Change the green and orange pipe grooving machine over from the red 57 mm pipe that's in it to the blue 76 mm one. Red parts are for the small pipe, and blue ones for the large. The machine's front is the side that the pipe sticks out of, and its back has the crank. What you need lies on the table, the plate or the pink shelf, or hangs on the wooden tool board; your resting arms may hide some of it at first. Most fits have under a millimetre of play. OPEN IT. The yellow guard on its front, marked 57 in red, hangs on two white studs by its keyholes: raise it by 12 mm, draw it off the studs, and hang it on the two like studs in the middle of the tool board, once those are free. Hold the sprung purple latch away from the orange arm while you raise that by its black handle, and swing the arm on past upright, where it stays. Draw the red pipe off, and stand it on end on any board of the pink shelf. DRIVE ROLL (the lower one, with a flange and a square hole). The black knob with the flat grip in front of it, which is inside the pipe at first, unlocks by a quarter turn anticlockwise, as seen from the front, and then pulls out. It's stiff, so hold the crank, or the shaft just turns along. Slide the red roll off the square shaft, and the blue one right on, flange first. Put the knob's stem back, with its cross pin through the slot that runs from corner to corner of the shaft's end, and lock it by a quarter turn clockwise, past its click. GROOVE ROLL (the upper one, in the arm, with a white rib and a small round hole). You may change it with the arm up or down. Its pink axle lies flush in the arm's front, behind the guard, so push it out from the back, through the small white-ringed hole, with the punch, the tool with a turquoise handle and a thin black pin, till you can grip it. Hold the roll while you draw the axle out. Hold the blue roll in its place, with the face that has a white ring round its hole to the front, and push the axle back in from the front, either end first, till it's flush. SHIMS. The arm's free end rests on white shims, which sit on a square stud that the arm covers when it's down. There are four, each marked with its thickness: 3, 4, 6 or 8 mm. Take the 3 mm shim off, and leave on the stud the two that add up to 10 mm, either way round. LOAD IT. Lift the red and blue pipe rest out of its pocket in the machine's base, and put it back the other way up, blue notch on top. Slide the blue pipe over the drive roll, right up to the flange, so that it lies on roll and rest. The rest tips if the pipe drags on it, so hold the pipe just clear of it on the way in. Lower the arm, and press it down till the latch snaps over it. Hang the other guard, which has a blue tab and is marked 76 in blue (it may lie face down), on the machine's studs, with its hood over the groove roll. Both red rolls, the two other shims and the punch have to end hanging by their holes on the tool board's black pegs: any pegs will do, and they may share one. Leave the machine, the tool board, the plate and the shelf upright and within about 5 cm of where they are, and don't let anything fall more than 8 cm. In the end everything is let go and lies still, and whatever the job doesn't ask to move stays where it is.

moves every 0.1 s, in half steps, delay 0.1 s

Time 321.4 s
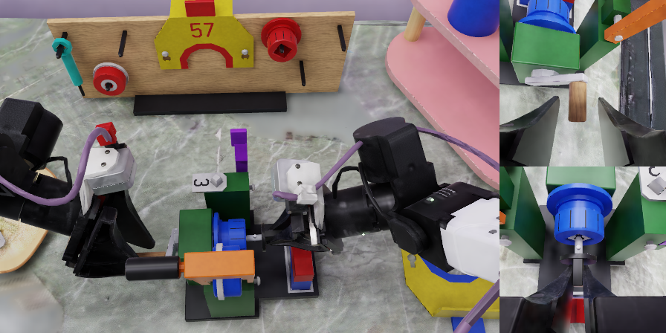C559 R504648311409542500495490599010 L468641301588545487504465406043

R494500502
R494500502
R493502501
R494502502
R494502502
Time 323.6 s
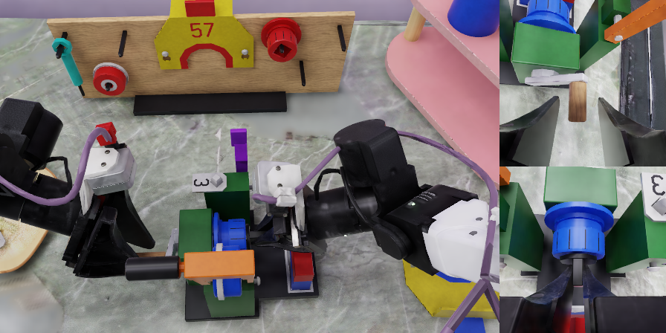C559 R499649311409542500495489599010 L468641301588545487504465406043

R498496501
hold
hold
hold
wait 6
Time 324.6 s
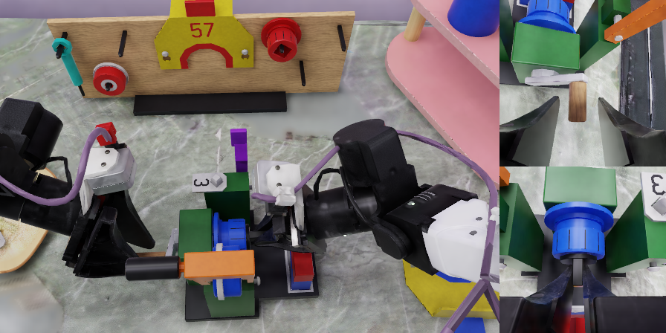C559 R498649311409542500495490599010 L468641301588545487504465406043

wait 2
L502506499501500502465
R498498501 L502512496501502504465
R496500501 L502516493501502504475
L502518493501502504491
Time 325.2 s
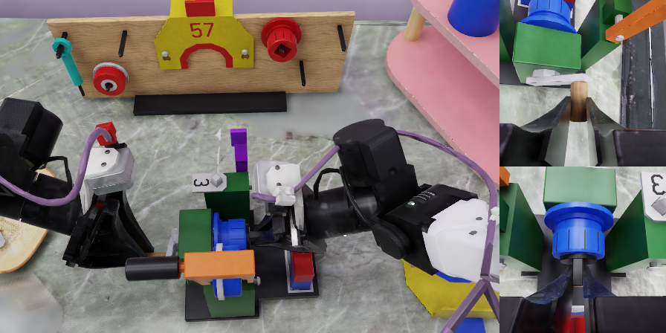C559 R498649311409542500495490599010 L468641302588545487504466406018

L502516493501502504491
L502514496501502504491
L500510497
L500510497
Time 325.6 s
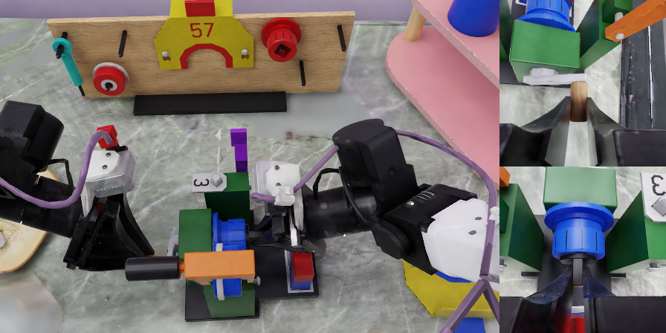C559 R498649311409542500495490599010 L468642301588545487504465406018

L500510497
L500510497
L500510497
L500510497
L502508499
L500506500
hold
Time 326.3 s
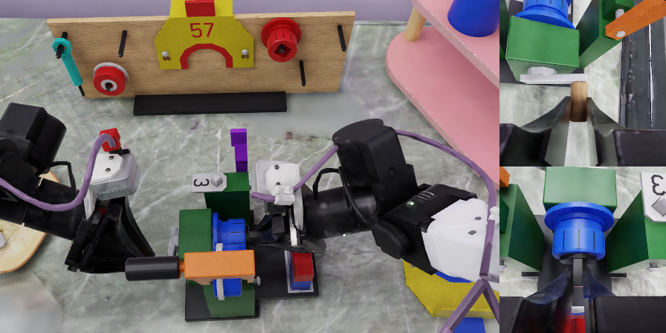C559 R498649311409542500495491599010 L469643300588546486504465407018

hold
hold
hold
R501500494485498504491 L500504503
R503500487468496505491 L501510502
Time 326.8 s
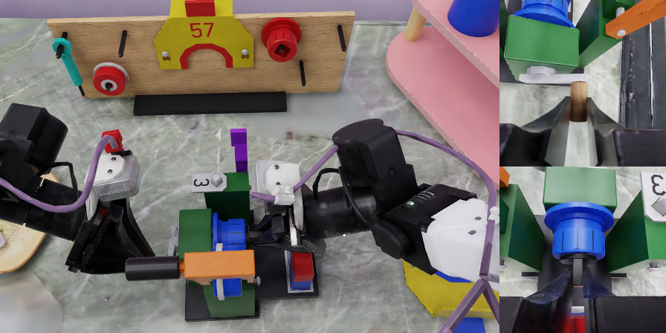C559 R498649311409542500495491599010 L469643300587547486504465407018

R504502486453496505491 L500514500
R506502488443496505491 L502514499
R507500487437498502491 L501512502
R508498488434498502491 L501510502
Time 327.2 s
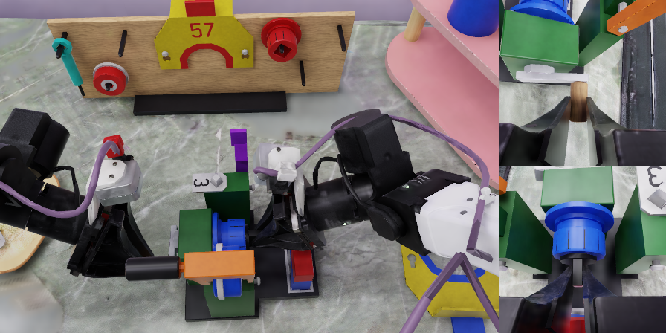C559 R498649311409540493495506600010 L469645300587547486504464407018

R507498489435498499491 L500510503
R507496489432498498491 L500510503
R507494489433498497491 L500510503
R508494491436498497491 L500510503
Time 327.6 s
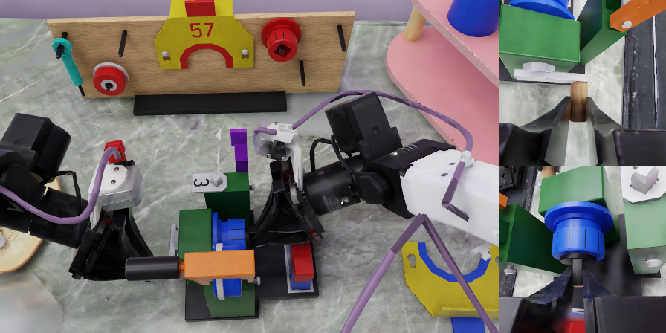C559 R498649312409536482495535593010 L469647299587547486504465406018

R508492491440498499491 L501508504
R508492494443498500491 L501506504502500499490
R506494498453500499491 L501504504
R504498502462500500491 L501504504
